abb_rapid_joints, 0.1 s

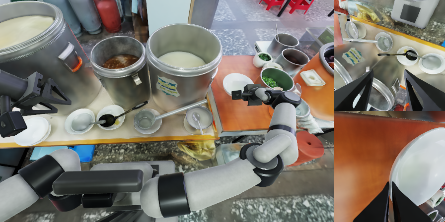R joints -97 75 -98 -50 14 -38 -51, 436 -564 225, 44 1 -90, 90 3 44, 4. L joints -59 138 -10 -130 80 -71 -99, 246 164 464, 12 -39 -91, -24 88 -41, 54. Torso joints 333. Base. Camera 29 -132 807, 49 -3 -87, -3 -100 2
T_ROB_R: MoveAbsJ [-96.8,74.5,-97.7,-49.9,14.0,-38.2,-51.3], vmax, fine, tool0;
T_ROB_R: g_MoveTo 4.2;
T_ROB_L: MoveAbsJ [-58.6,137.9,-9.6,-130.0,79.8,-70.7,-99.2], vmax, fine, tool0;
T_ROB_L: g_MoveTo 53.6;
Set_torso [333.4];
Set_base [0.0,0.0,0.0];

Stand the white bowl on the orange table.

T_ROB_R: MoveAbsJ [-92.4,73.7,-94.5,-47.8,13.5,-38.3,-50.4], vmax, fine, tool0;
T_ROB_R: g_MoveTo 0.0;
T_ROB_L: g_MoveTo 54.0;
